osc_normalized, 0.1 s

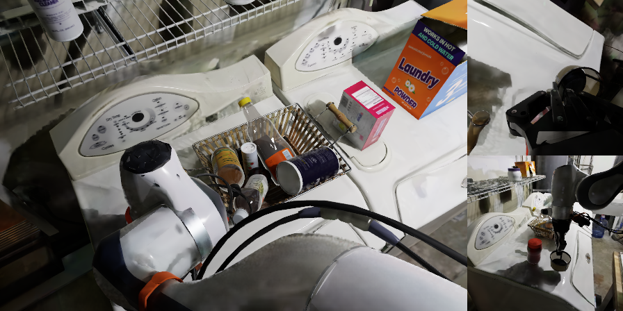R 437 236 81, -8 10 -99, -53 84 13, 6. Camera 197 179 773, 53 -20 -83, -36 -93 0

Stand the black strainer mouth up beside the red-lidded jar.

[0.000, 0.000, -0.048, 0.005, 0.001, -0.001, 1.00]
